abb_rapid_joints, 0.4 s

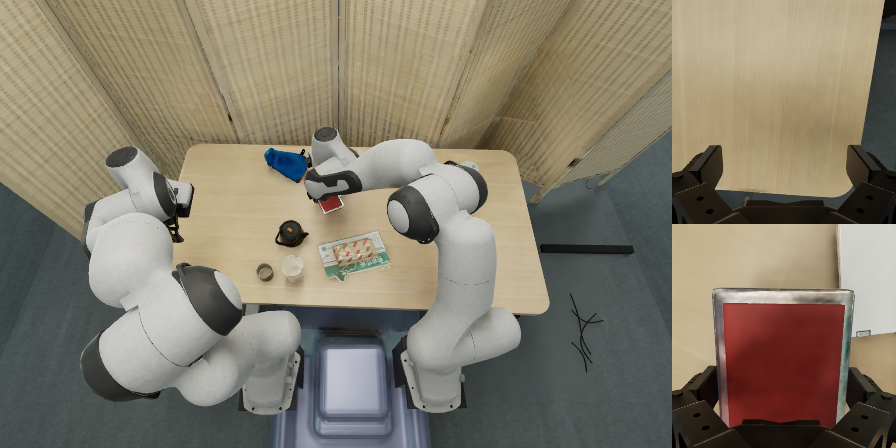R joints 11 34 19 -106 -14 138 -31, 558 69 80, -1 2 -100, 41 -91 -3, 83. L joints 11 -19 24 -144 10 126 72, 348 495 258, 0 0 -100, -100 -1 0, 85. Camera -141 31 1173, 47 1 -88, -1 -100 -1
T_ROB_R: MoveAbsJ [11.2,34.3,19.4,-105.9,-13.8,137.9,-31.1], vmax, fine, tool0;
T_ROB_R: g_MoveTo 82.7;
T_ROB_L: MoveAbsJ [10.9,-19.5,24.1,-144.3,9.6,125.9,72.2], vmax, fine, tool0;
T_ROB_L: g_MoveTo 85.0;

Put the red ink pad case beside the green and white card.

T_ROB_R: MoveAbsJ [12.5,18.8,11.6,-128.0,-6.2,146.5,5.9], vmax, fine, tool0;
T_ROB_R: g_MoveTo 67.6;
